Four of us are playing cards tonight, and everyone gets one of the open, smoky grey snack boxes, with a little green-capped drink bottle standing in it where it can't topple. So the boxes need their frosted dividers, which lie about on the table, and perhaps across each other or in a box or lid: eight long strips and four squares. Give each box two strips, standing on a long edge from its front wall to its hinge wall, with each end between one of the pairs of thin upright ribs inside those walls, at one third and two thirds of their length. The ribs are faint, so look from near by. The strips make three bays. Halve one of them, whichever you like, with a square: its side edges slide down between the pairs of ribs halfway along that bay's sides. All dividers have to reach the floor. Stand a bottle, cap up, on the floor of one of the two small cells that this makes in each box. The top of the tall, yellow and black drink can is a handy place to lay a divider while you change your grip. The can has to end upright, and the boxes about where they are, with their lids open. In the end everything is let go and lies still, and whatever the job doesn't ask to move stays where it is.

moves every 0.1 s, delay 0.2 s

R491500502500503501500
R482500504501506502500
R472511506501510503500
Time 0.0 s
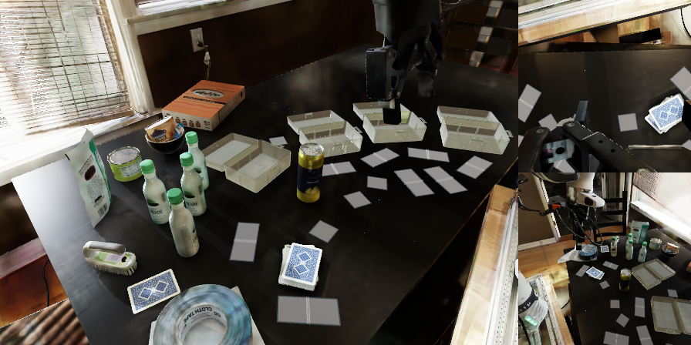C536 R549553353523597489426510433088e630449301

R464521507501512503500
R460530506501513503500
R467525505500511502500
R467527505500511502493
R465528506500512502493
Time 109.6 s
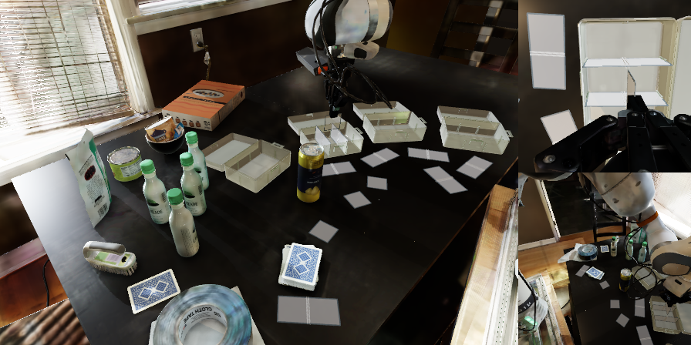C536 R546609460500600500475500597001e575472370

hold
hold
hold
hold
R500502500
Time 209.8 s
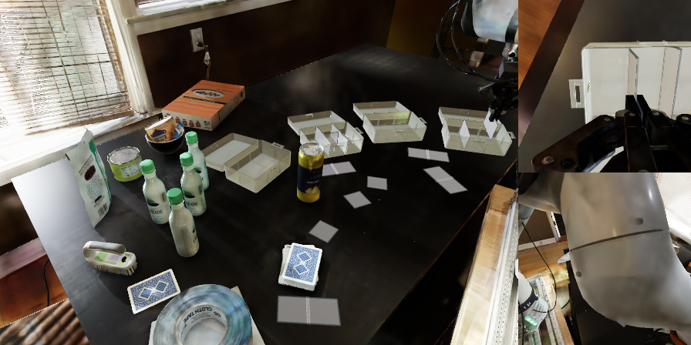C536 R659614457500600502405500532005e594480385

R501502501
R501503501
R501503501
R501503501
R501503500
R501503500
R502503500
R502503500
R502502500
R502502501
R501502501
R501501501
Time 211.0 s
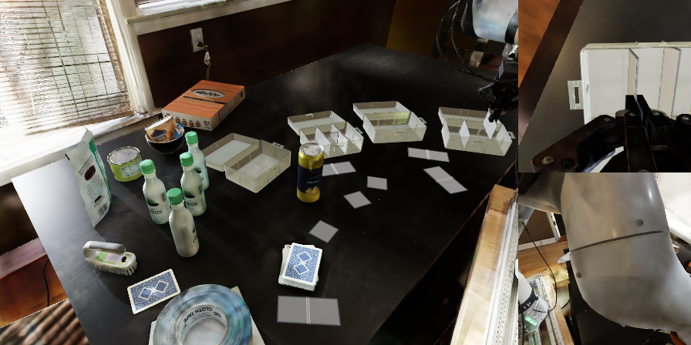C536 R659614457500600502405499532005e594480385

hold
hold
hold
hold
hold
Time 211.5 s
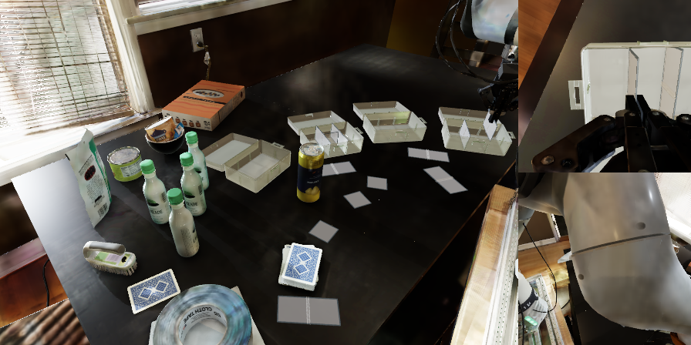C536 R659615457500600502405500532005e594481386

R500500500
R500501500
R500502500
R500502500
R500503500
R500503500
R500503500
R500503500
R500503500
R500503500
R501504500
R501504501
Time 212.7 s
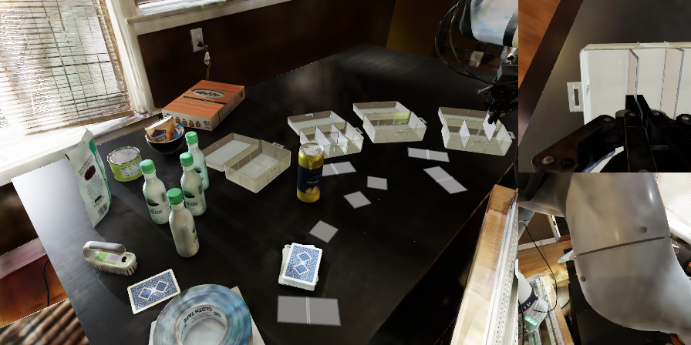C536 R659616457500600502405500532005e594481386

R501504501
R500504501
R500503500
hold
hold
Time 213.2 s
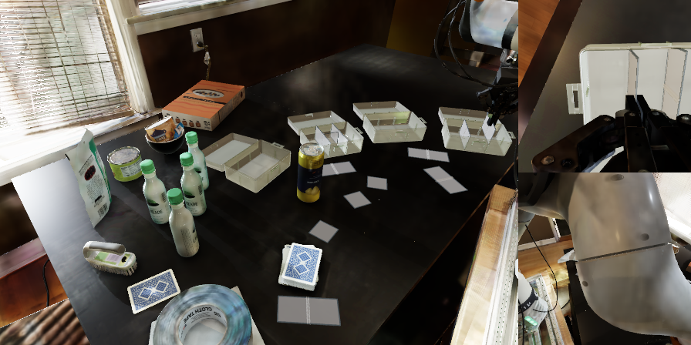C536 R659617458500600502405500532005e595482387

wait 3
R500503500
R500506500
R500510500
R500511500
R500509501
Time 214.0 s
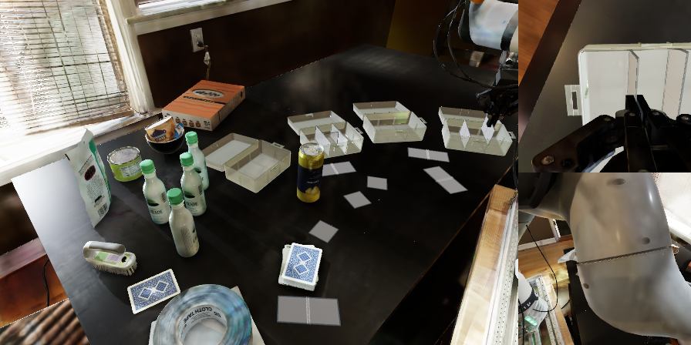C536 R659618457500600502405500532005e595483387

R500509501
R500509501
R500507501
R500507501
R500507501
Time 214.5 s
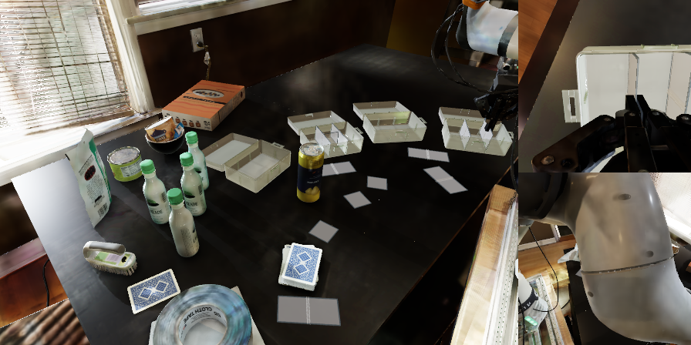C536 R659622457500600502405500532005e595485389

R500505501
R500503501
hold
hold
hold
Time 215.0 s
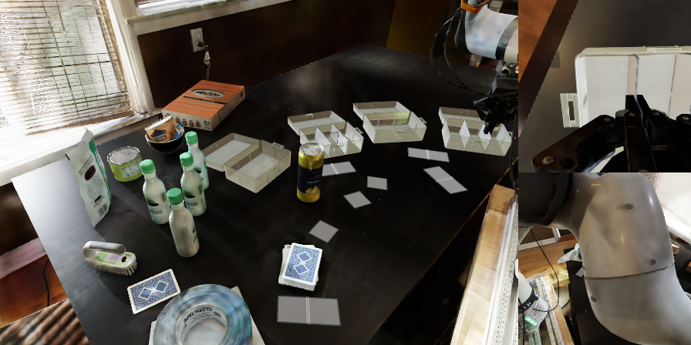C536 R659624457500600502405500532005e595486389

hold
hold
R500501500
R500503500
R500503500
R500502500
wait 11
R500501499500500501523
R500501499500500501523
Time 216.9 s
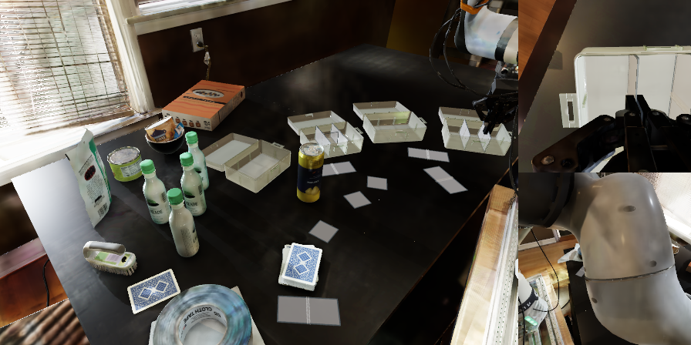C536 R659624458500600502405500532005e595486390

R500501499500500501522
R501499500500500500513
R500497501
R499496502
R499497501
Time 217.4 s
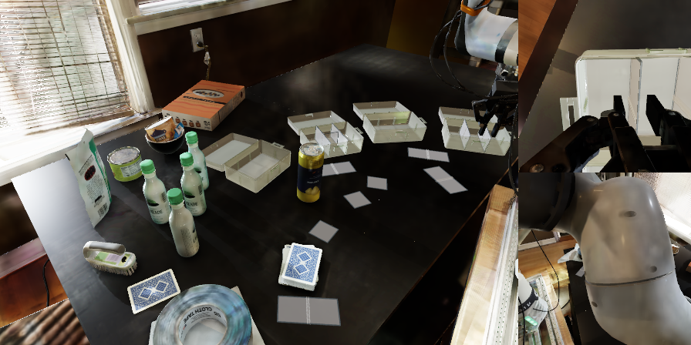C536 R660625457500600502405499532028e596487390

R499497500
R500497499
R500498498
R500498498
R500498498
R500495498
R500492498
R499483498
R498475498
R486469492499498501500
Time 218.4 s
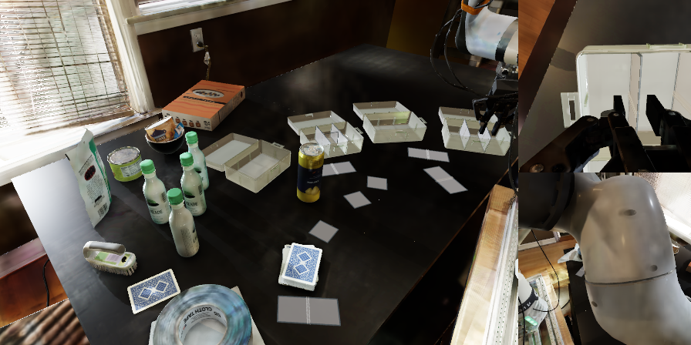C536 R660624458500600503405499532028e596486390

R475467483497496501500
R461476473496494502505
R452485466496493502505
R448494462496492502500
R461497466497493500500
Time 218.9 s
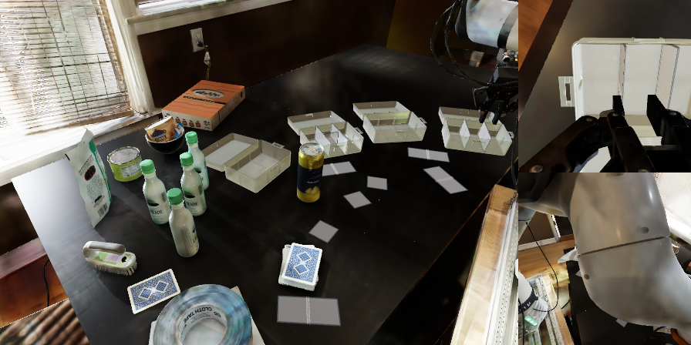C536 R656616459501600505404499529031e593481385

R464498467497493499500
R464498468498492499500
R461498467498491499500
R467497472499492499500
R465498471499492500506
